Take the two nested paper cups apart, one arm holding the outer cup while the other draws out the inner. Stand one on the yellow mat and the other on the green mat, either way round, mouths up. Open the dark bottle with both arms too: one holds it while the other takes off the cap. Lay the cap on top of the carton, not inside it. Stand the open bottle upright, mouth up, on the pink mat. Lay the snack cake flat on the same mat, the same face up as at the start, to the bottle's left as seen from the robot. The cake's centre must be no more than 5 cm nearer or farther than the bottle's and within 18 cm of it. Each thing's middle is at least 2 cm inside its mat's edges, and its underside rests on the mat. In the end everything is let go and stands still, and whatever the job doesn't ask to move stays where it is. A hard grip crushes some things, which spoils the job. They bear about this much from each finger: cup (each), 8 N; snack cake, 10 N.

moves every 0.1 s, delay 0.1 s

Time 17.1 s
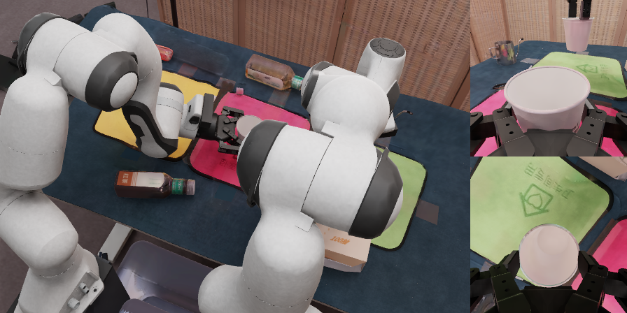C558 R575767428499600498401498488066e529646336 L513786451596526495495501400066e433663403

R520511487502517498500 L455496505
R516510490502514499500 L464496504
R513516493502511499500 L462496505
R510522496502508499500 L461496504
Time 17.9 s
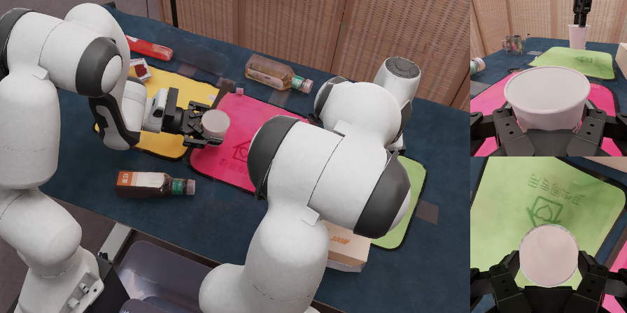C558 R582775423498600498400498502066e532648339 L491786455596526495495499400066e425661407

R502532501502503498500 L456496506
R501526501501503498500 L465496505
R501521500501503498500 L464496506
R501515501501503498500 L463497506
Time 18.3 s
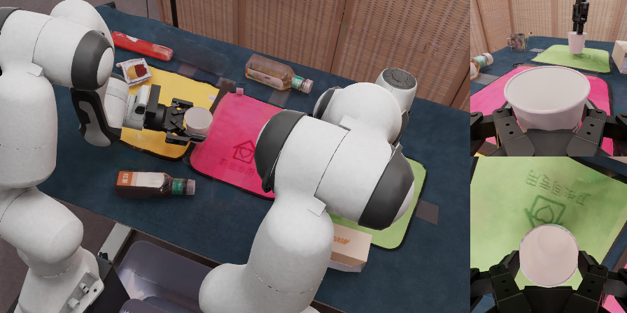C558 R582783423498600498400498502066e535650343 L479785458596526495495499400066e421661408

R501512501502502498500 L458497506
R501509501502502498500 L466498506
R501507501502502498500 L464500507
R501505501501502498500 L464503507
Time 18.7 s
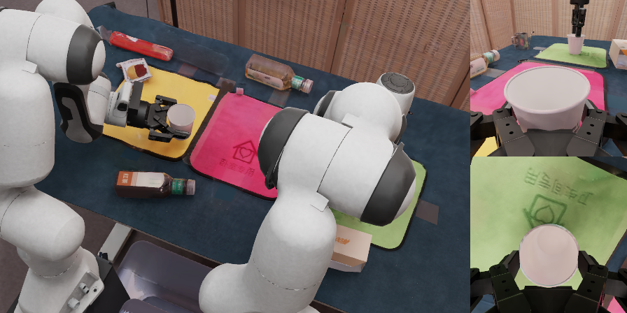C558 R582786424498600499400498503066e536651344 L468785460596526495495499400066e417661410

R501503500501502498500 L463506507
R501503500501502498500 L469507507
R501503501501502498500 L480515507
R500503500 L491521505
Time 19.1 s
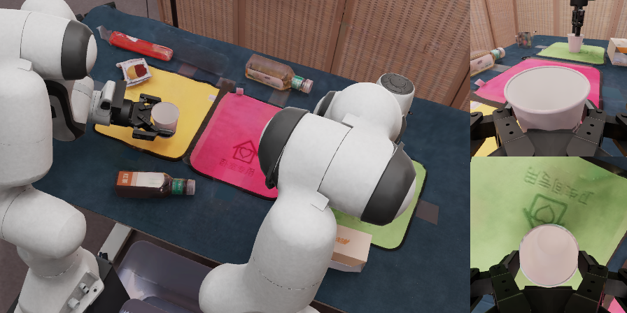C558 R582786424499600499400499503066e536651344 L457785461597526496497499400066e414662412

R500502500 L497525504
L500526504
L500523505
L500520506
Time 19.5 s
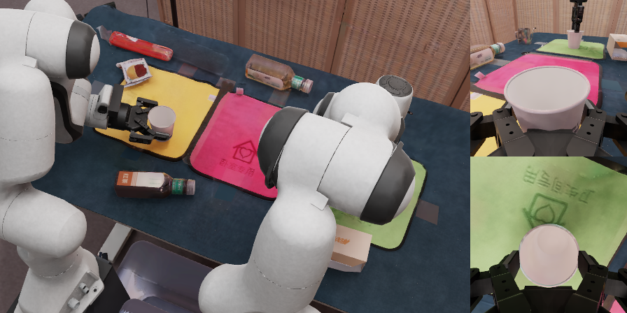C558 R582786424500600500400500505066e536651345 L456790460596526495495499400066e414665415

L500517507
L500516507
L501515507
L501514507
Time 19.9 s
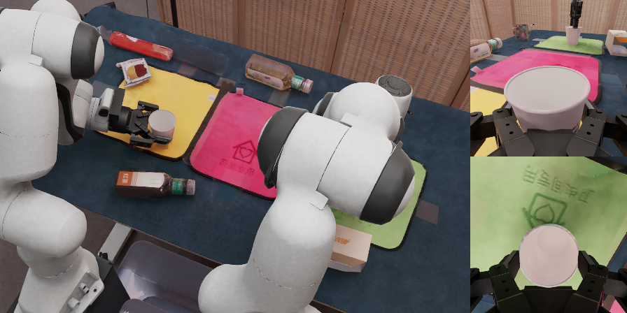C558 R582786424500600500400500505066e535651345 L456794460596526494494498400066e415668417

L501511507
L501508508
L501507508
L502506508
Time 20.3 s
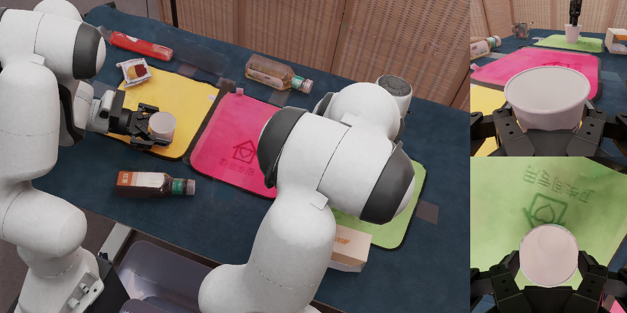C558 R582786424500600500400500504066e535651345 L456795460596526494494498400066e415669418

L502506508
L502506507
L501505505
L501503503
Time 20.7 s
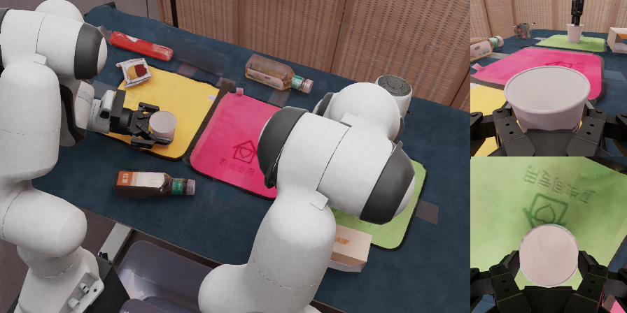C558 R582786424500600500400500504066e535651345 L457796461597526495495500400066e415670419

hold
hold
L500498500
hold
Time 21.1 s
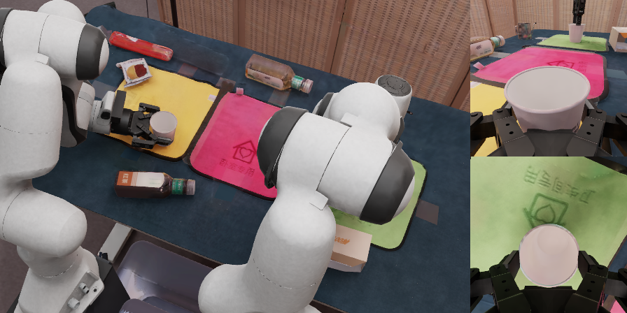C558 R582786424500600500400500504066e535651345 L457796462597525495495500400066e416671420

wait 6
R500500500500500500519 L500499500500500500519
R500500500500500500519 L500500500500500500519
R500500500500500500518 L500500500500500500518
R500500500500500500505 L500500500500500500506
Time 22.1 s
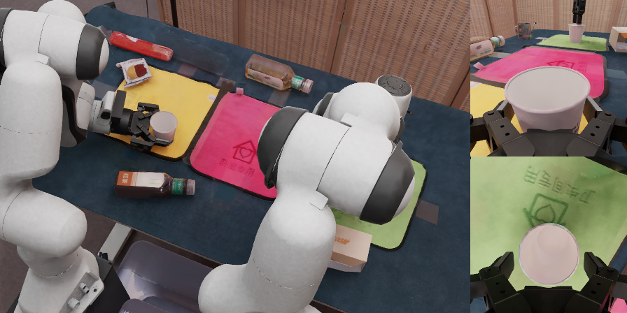C558 R582786424500600500400500504085e535651345 L457796462597525495495500400085e415671420

R499485500 L490496500
R499470501 L480492501
R498456501 L471488501
R497461499 L474488499
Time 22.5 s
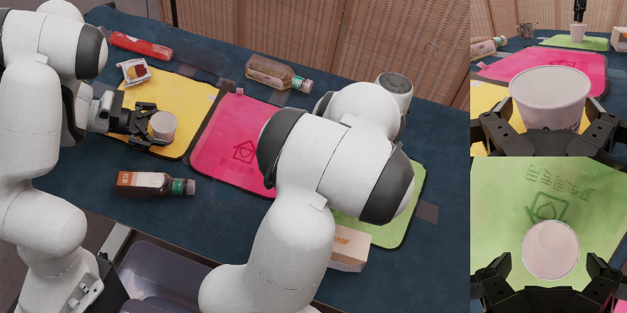C558 R583782425501600500400500504085e534650343 L453796463597526497497500400085e414670420

R492458501 L473485497
R488458503 L474483495
R484456506 L473481494499503501500
R485466506 L479484494499503501500
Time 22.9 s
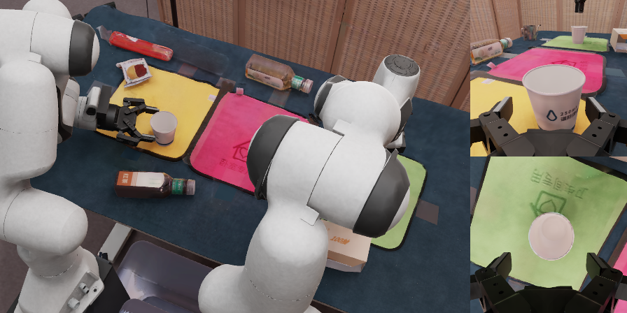C558 R582768427501600501400501505085e531647337 L445792464597526498497502400085e410668419

R482467510 L484482493498502506500
R480467513 L489480492498502512500
R477464518 L491477491498502517500
R480472514 L496479491498502514500
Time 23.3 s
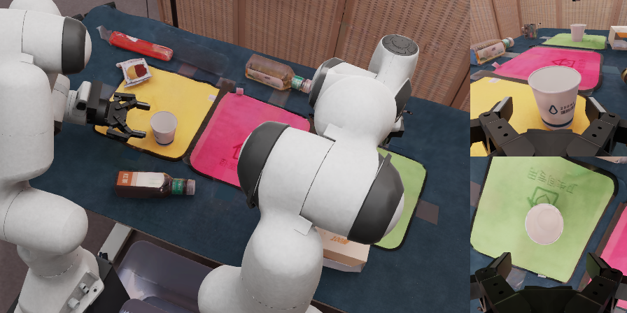C558 R579760430501600501400501505085e528646334 L440789465595532498497503400085e409663414

R476464519 L498471490498502518500
R472457523 L497468489498502522500
R471454526 L497469488498501524500
R471453526 L500468487499500522500
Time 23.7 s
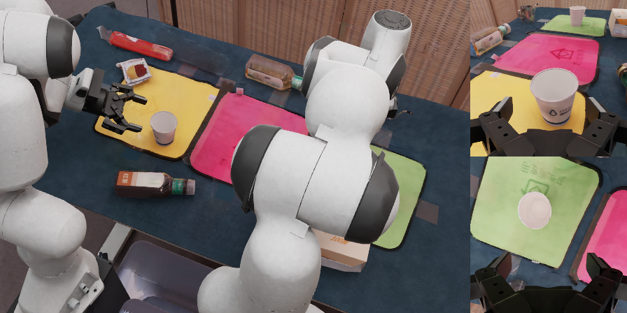C558 R573748437501600501400501505085e526645334 L439781465586550496495502400085e407653401

R473457524 L500470485499500520500
R480471515 L499480485499500514500
R487485508 L500484481499500517500
R492496501 L500487477499500522500
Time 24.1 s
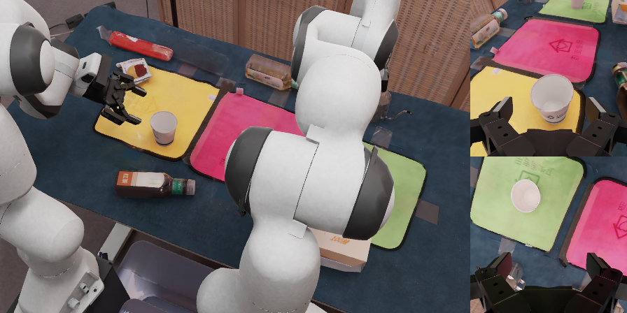C558 R567737444501600501400501505085e525645334 L440774463577564497494502400085e403645384

R494501498 L503490471500500527500
R494502498 L509488467501499527500
R494502498 L513490461502499527500
R494501500 L513494457503499527500
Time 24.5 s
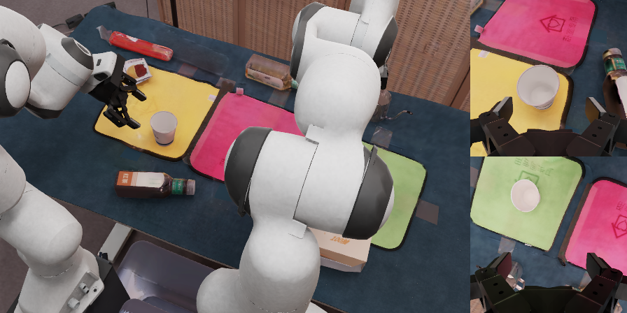C558 R567737443501600500400501505085e525645334 L441772456555583496493499400085e398642371

R495501501 L512498456503499527500
R496500501 L511500456504499527500
R498500501 L508501458504499527500
L505502460504499527500
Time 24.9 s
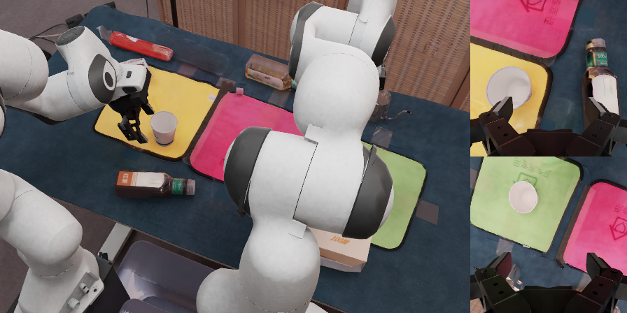C558 R566737443501600499400501504085e525645334 L447772442529596496492498400085e396641358

L504502462505499527500
L504502463505499527500
L504501465504499526500
L502499470503498523500
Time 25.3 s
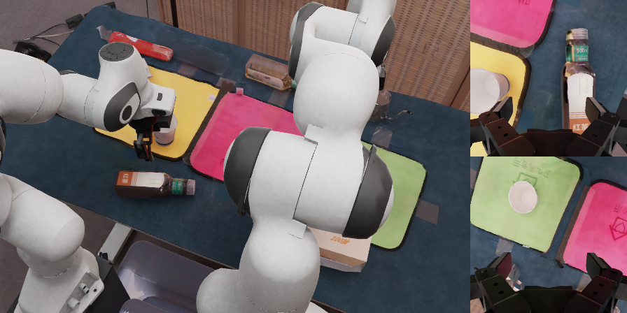C558 R566737443501600499400501504085e525645334 L450774430502600499491499400085e399642350

L500498476503498520500
L498496488503498514500
L498495493503499512500
L499495496503499510500
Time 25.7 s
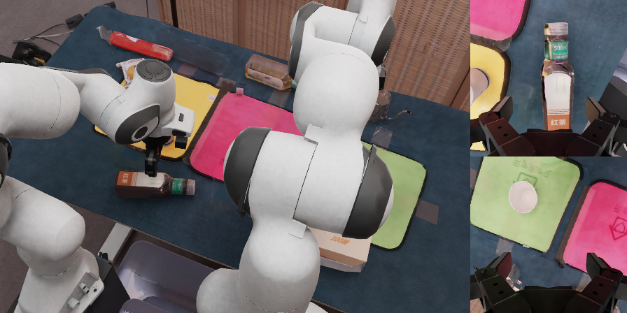C558 R566737443501600499400501504085e525645334 L451775422486599500491498400085e402642347

L499496496503499510500
L501496496503499510500
L501497496503499510500
L502497496503498509500
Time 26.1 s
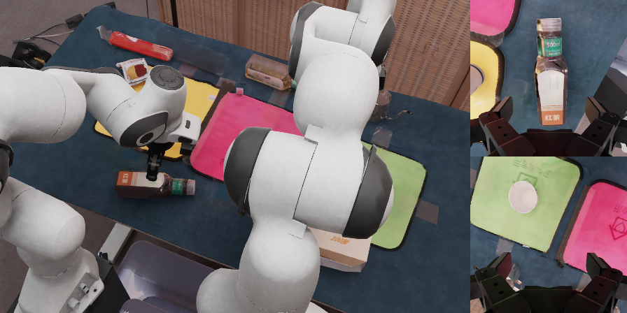C558 R566737443501600499400501504085e525645334 L451774419478598501491499400085e403642346

L503498497502498509500
L503499499502499507500
L502499502501499505500
L502500504501499504500
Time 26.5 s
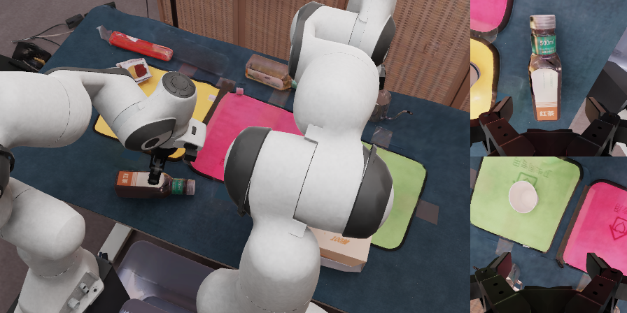C558 R566737443501600499400501504085e525645334 L452774416473596502491499400085e403642345

L501501505501499503500
L502501505501499503500
L502501505501499503500
L502501504
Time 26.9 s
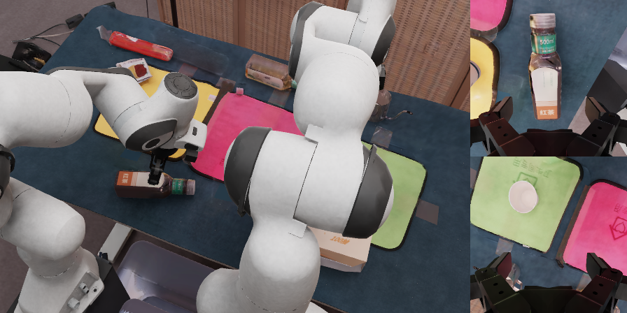C558 R566737443501600499400501504085e525645334 L452774417471596503491500400085e404642346

L502501503
L502501501
L500500500
hold
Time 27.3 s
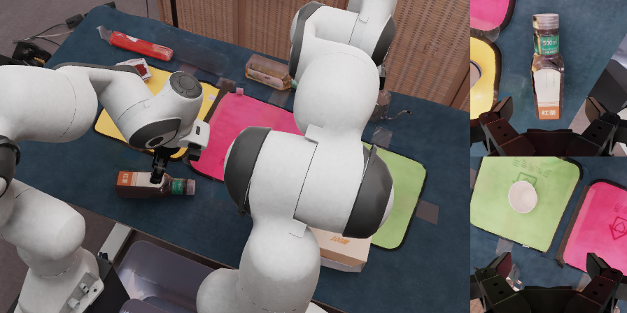C558 R566737443500600500400500505085e525645334 L452774418470595502492499400085e405642348

hold
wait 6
L494513501501499500500
L489527502501498500500
L488533502
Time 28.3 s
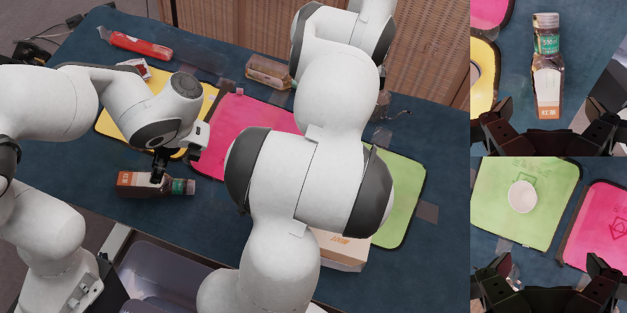C558 R566737443500600500400500504085e525645334 L450776418469595503493501400085e406642350

L488544501499497499500
L490548500498497498500
L493544499498497498500
L495541498497498498500
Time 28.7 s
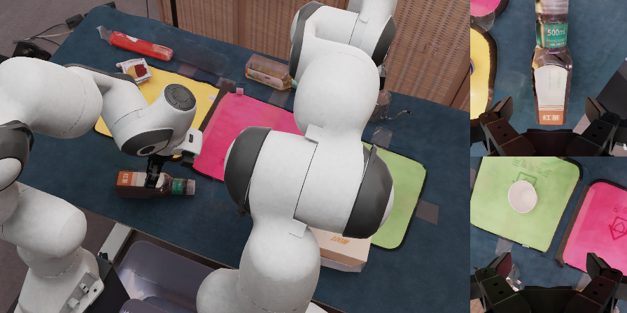C558 R566737443500600500400500504085e525645334 L445787419468595503495502400085e409642357

L497536498497499498500
L499531498498499498500
L501523497498499498500
L501521497498499498500
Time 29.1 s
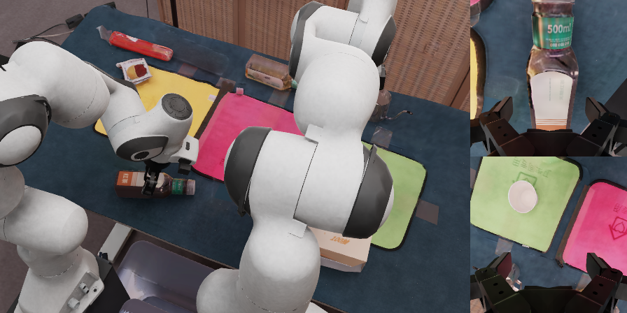C558 R566737443500600500400500504085e525645334 L444794419468595502495501400085e412642366

L502518498
L502517498
L502518498499499497500
L502518498499499497500
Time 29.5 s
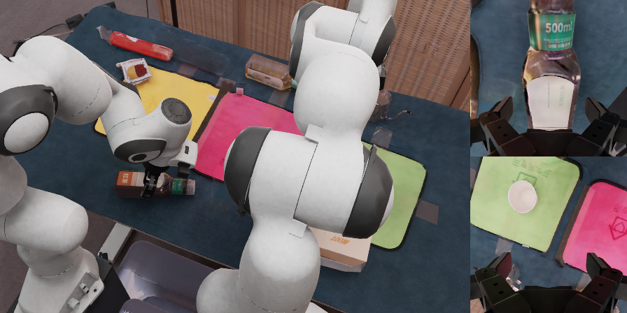C558 R566737443500600500400500504085e525645334 L443796419468595503495501400085e413643370

L501518498498499497500
L500517497498499497500
L501515497498499497500
L502512497498499497500
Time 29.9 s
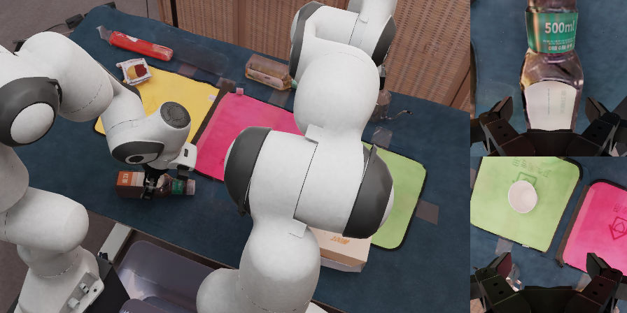C558 R566737443500600500400500504085e525645334 L442799419468595503495502400085e414643373

L502510497498499498500
L503508498498499498500
L503507499498499498500
L503507499498499498500
L503507499498499498500
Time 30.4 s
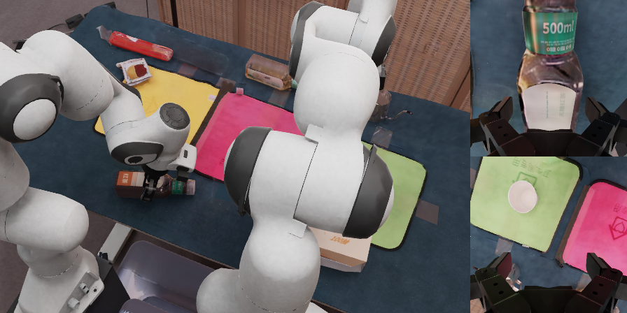C558 R566737443500600500400500504085e525645334 L443800419469595503495501400085e414644375

L502506499
L502503500
L502501501
L502499501
